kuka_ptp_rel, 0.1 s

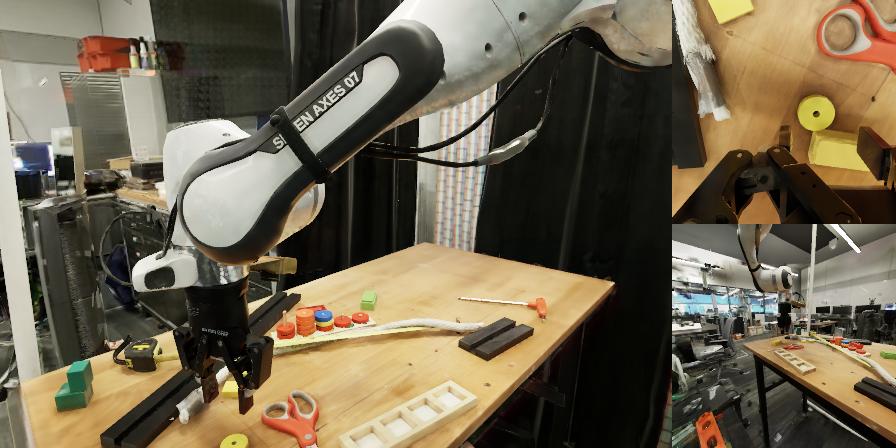R joints 5 19 22 -110 -8 127 -82, 554 265 75, -1 0 -100, -92 -38 1, 50. Camera 122 471 407, 71 -67 -22, -69 -72 -3

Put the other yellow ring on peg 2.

PTP_REL {A1 -0.01, A2 0.06, A3 0.00, A4 0.00, A5 -0.03, A6 0.01, A7 0.02}
GRIP(49.6)
